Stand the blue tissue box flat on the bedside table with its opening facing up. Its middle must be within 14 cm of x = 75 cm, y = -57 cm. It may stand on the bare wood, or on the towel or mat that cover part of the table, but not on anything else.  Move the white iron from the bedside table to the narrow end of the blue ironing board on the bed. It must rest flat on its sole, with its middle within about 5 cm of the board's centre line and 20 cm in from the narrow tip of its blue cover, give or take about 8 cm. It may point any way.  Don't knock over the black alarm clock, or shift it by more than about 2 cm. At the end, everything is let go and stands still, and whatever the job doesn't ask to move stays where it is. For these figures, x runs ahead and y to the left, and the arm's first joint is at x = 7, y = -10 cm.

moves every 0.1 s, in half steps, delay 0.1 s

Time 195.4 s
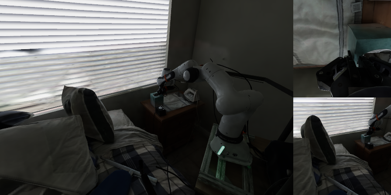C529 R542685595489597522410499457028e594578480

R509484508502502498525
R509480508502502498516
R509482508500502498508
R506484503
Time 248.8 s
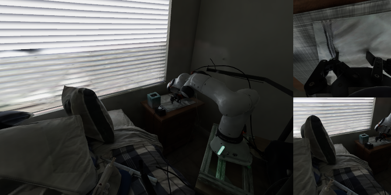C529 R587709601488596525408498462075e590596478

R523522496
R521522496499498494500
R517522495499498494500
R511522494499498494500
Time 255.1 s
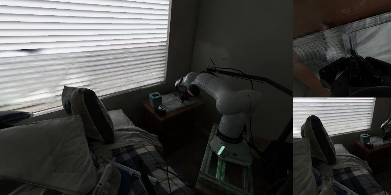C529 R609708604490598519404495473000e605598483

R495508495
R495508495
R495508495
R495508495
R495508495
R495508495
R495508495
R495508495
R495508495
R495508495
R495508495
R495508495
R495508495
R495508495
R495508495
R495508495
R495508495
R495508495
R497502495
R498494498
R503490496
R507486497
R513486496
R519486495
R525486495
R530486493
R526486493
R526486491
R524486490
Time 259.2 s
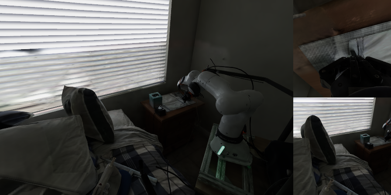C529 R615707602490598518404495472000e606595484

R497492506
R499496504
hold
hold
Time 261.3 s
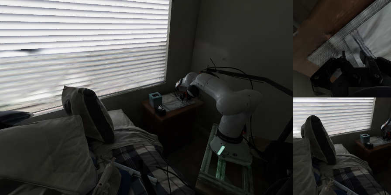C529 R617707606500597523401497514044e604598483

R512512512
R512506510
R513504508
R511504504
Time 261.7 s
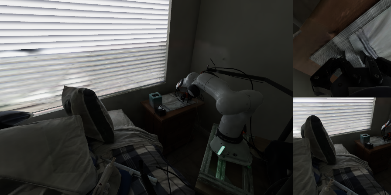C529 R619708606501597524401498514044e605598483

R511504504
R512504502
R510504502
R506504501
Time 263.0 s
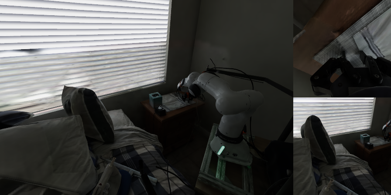C529 R621708607500597524401496515044e607598484

R498504500
R498504500
R500490500
R502478498
R487476502500502498500
R473474503499504496500
R463476503499506494514
R459480503498508491514
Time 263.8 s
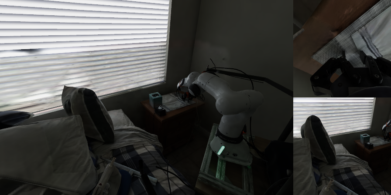C529 R618707607500597525401497514051e606598484

R463482503498510491511
R479484504498510491500
R493492507499508494500
R503502507499508494500
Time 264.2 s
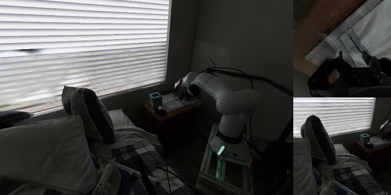C529 R613706607502597523401498516058e604598483

R507508507501508494500
R507510507501506494500
R504512509501506494500
R506510511501506494500
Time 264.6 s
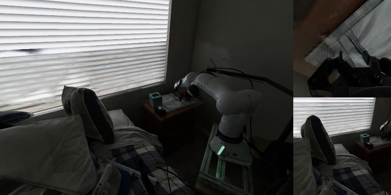C529 R613708606502597523401499516058e604599483

R506510511503506494500e518520501
R506508509501506496500e516516501
R506508509503506496500
R505506507502506498500
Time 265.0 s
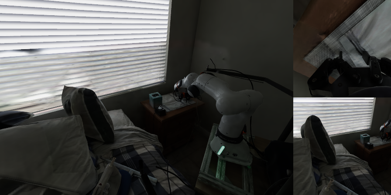C529 R613709607504597523401500516058e605600483

R505506507502506498500
R505506505503506496500
R505506505503506496500
R505506505
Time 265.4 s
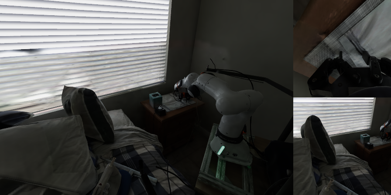C529 R613709607504597523402500518058e605600483

R503506505
R503504505
R503504505
R504504503
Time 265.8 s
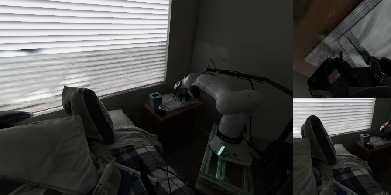C529 R613709608505597523402500519058e606601483

R504504501
R502504498
R503504496
R503504496
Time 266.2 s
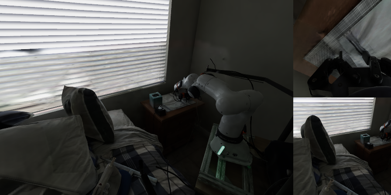C529 R614709608505597524402501519058e606602483

R503504496
R503504496
R501504494498500500460
R501504494498500500460
R503504494498500500460
R506508491498500500460
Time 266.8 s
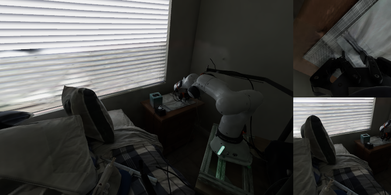C529 R613708609505597525402500519037e606602483

R508510489498500500464
R510512488496500499473
R511512486496500499482
R509512485496500501492
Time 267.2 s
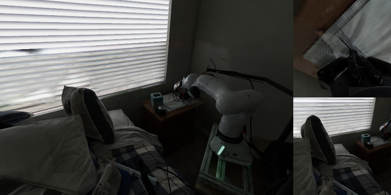C529 R613708609505597525402500519000e606602483

R507512485
R506510487
R506510487
R505510487
R505510487
R505510487
R505510487
R505510487
R505510487
R505510487
R505510487
R505510487
R505510487
R505510487
R505510487
R505510487
R505510487
R505510487
R505510487
R505510487
R504492489
R504476489
R502456490496500501540
R500436490496498501540
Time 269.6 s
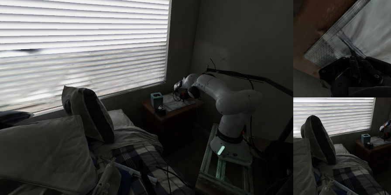C529 R614708609506597525402501519003e605601483

R479416480496492501540
R456398472495486503540
R434388461495478503532
R424386449495474505523
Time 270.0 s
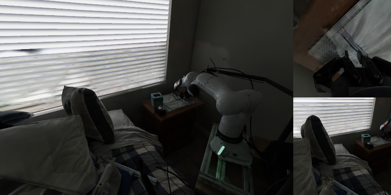C529 R613701609507596526401503516038e602595483

R420388440495472505514
R421394434495472507506
R419398430494472509500
R418400426494472509500
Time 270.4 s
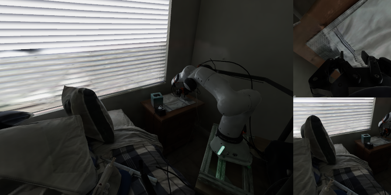C529 R604690605506597526400505504053e594582480

R418400426496470509500
R416400426496470509500
R415400423496470509500
R415400423496470509500
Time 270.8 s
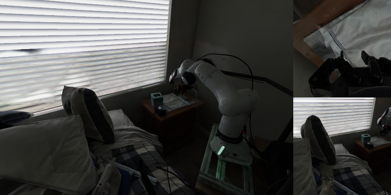C529 R595680600503597526400505492053e589570475

R417400422496468509500
R417402422494468509500
R419402422494468509500
R417402422494468509500
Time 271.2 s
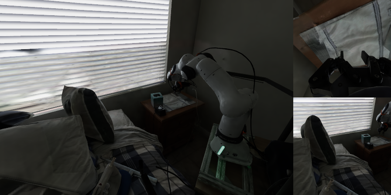C529 R585669594499597526402505479053e585559469

R417402420494468509500
R418404418494468509500
R436424427494474509500
R455444437492480509500
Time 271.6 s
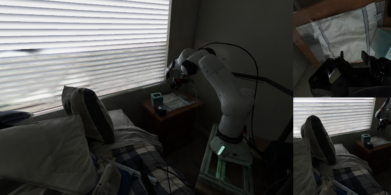C529 R577660589497597526405505470053e584552465

R471462448492486509500
R480472456493488507500
R481474460495490507500
R479472461495490507500
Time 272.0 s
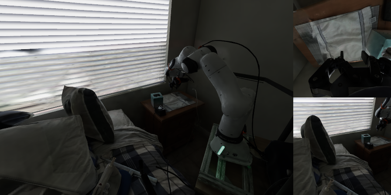C529 R576659587496597525406505467053e584548463

R478468467497492508500
R482466478497496508500
R488468490499498506500
R494476497
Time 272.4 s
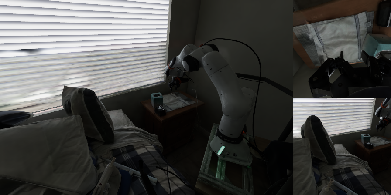C529 R574656582493597522407501464053e585545461

R500490502
R501502504
R503508507
R501510508
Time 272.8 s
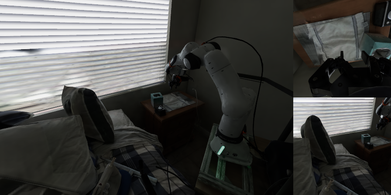C529 R574654582491597522407500464053e586543460

R502506511
R502506511
R502506511
R502506511
R502504513
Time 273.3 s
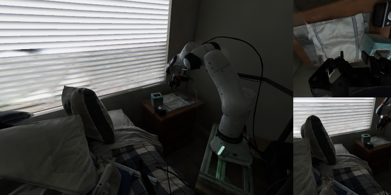C529 R574655581491597521407500464053e586543460

R500502512
R500498512
R500498510
R501498506
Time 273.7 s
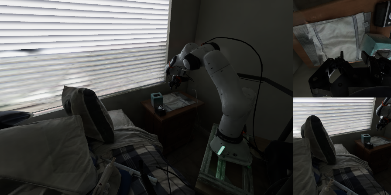C529 R574655582492597522407500463053e586544461

hold
hold
hold
hold
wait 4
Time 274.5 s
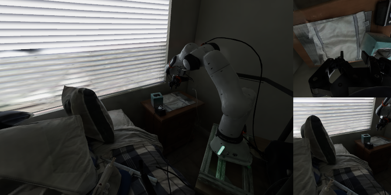C529 R574655583492597522407501464053e586544461

hold
hold
hold
hold
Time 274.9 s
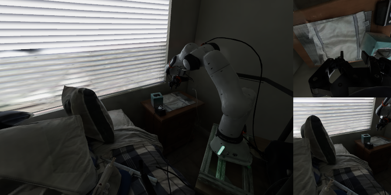C529 R574655583492597522407501464053e586544461

hold
hold
hold
hold
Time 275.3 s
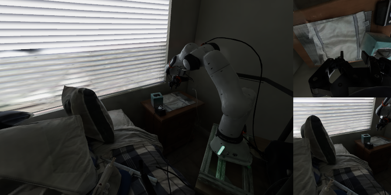C529 R574655583492597522407501464053e586544461

done
